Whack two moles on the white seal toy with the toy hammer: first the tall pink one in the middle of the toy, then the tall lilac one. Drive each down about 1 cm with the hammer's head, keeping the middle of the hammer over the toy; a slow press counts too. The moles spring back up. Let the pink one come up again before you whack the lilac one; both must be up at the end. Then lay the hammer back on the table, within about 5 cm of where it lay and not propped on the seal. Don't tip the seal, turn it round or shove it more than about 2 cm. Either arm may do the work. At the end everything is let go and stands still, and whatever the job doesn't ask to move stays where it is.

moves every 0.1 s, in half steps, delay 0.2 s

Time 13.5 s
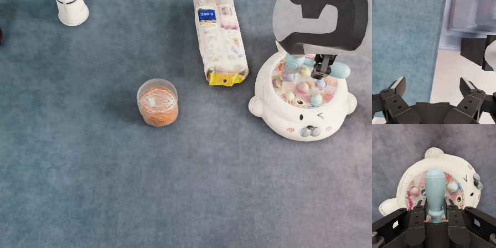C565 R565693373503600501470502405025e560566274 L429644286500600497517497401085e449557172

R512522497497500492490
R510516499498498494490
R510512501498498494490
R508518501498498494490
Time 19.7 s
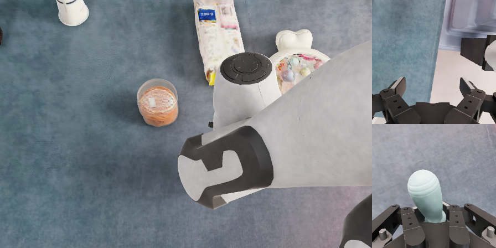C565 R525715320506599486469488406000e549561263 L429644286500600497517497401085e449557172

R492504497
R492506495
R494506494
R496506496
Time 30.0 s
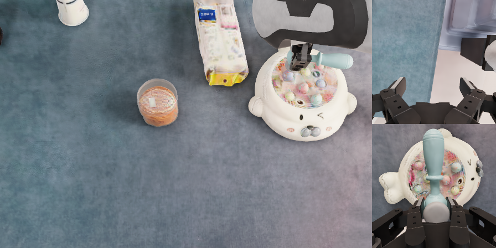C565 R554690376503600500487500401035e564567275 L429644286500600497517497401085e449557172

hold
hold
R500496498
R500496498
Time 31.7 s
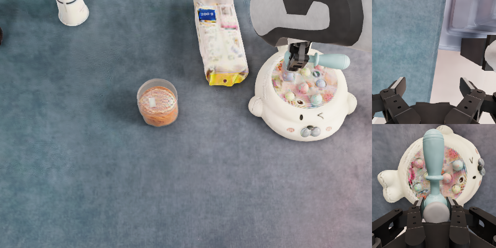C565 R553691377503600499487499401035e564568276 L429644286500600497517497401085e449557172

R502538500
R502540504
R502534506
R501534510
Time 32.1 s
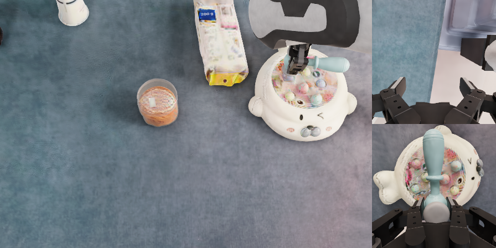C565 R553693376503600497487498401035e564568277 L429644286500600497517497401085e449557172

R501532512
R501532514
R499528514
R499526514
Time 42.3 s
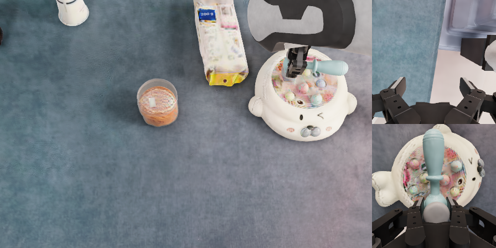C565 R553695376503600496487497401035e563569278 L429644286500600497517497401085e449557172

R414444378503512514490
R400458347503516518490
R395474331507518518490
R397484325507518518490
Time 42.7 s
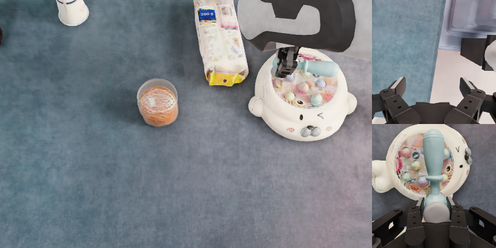C565 R544688369499600497485497401035e562564271 L429644286500600497517497401085e449557172

R401496325509520519490
R405504327509520519490
R416528342509520519490
R426550355509520517490
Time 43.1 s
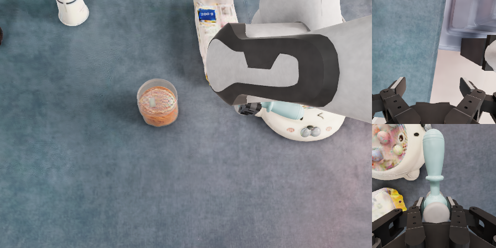C565 R526688348487599500478497402035e559557258 L429644286500600497517497401085e449557172

R451576390507514511490
R475596422506506504490
R495596456
R501596480
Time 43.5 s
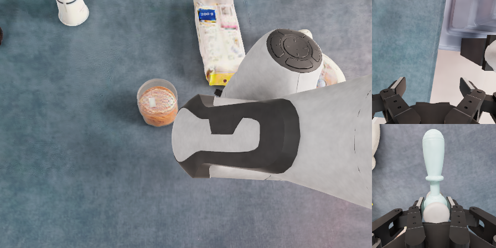C565 R513696329478597506469499405035e556555252 L429644286500600497517497401085e449557172

R500580494
R498560498
R494534504
R492514505
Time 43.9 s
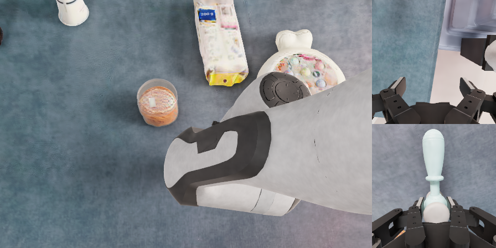C565 R514709325479598507468500405035e553558260 L429644286500600497517497401085e449557172

R494504504
R496504500
R496504498
R496504498
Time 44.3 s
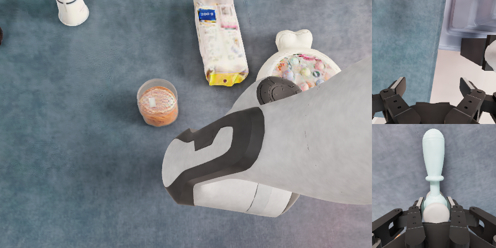C565 R514711326479598507468500405035e553560263 L429644286500600497517497401085e449557172

R496504500
R498504500
R498504500
R498504500
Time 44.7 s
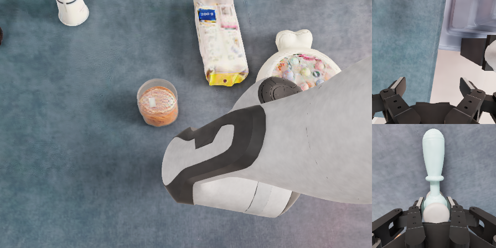C565 R513711325478597507469500405035e553560264 L429644286500600497517497401085e449557172

R500504500
R500504498
R500504498
R500504498498500500540
R500504498498500500540
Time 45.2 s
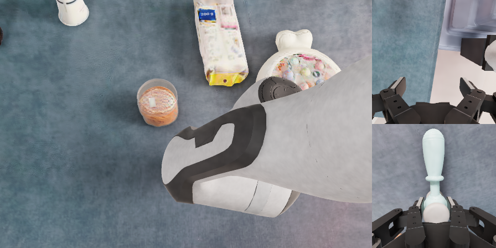C565 R513711326478597507469500405035e554560264 L429644286500600497517497401085e449557172

R500504498498500500540
R500500500500500500532
R506470502500500500520
R512442505502500500508
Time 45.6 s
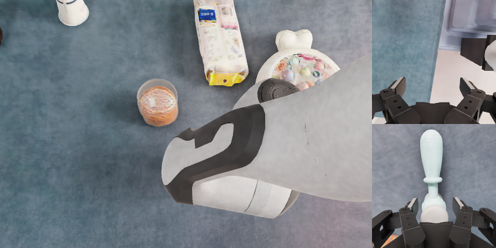C565 R513713325478597506469499405061e553561265 L429644286500600497517497401085e449557172

R526402502502500498500
R540366499500500496500
R560334498497500484500
R576318495496502476500
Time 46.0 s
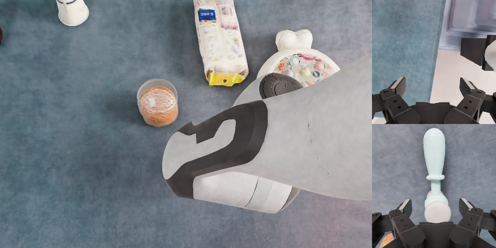C565 R513709327477597506469498405075e554559262 L429644286500600497517497401085e449557172

R591322494494504468500
R598334497494504466500
R598368503494506468500
R592398510496506472500
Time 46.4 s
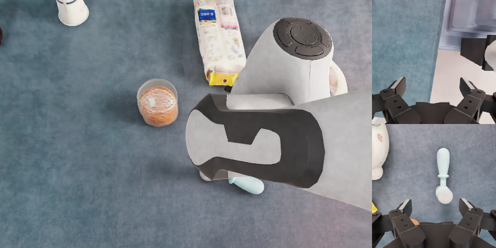C565 R521687330486599502471498404075e559552244 L429644286500600497517497401085e449557172

R570438505497506480500
R548466497497506484500
R533484488499506488500
R525488484499506488500
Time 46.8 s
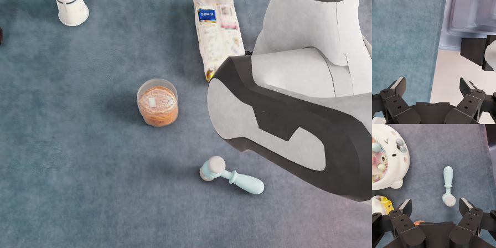C565 R531673333495600500471499404075e561550234 L429644286500600497517497401085e449557172

R523488484499506490500
R523488484499506490500
R519486487501506492500
R515486491502504494500
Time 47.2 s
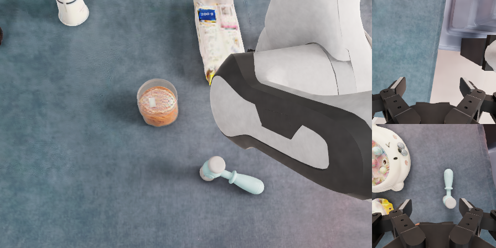C565 R532673332497600499471498404075e561550234 L429644286500600497517497401085e449557172

R509486493
R503490492
R501498490
R501504492
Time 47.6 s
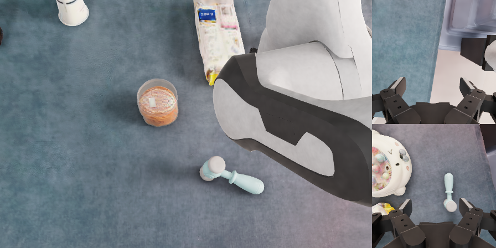C565 R534671332500600500469500405075e562550233 L429644286500600497517497401085e449557172

R500506494
R500506500
R498504504
R498502506
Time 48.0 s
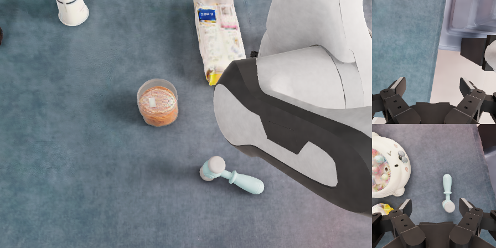C565 R534671330500600500469500405075e562550231 L429644286500600497517497401085e449557172

R498502506
R498502506
R498502504
R498502504
hold
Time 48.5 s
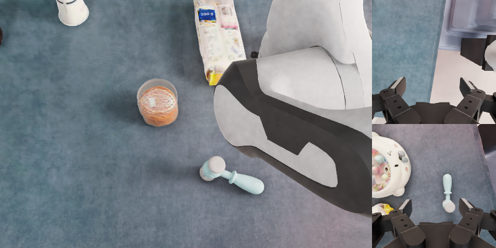C565 R534671331500600500469500405075e562550231 L429644286500600497517497401085e449557172

hold
hold
hold
hold
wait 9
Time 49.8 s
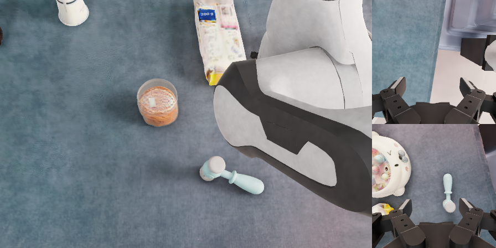C565 R534672331500600500469500405075e562550231 L429644286500600497517497401085e449557172

done
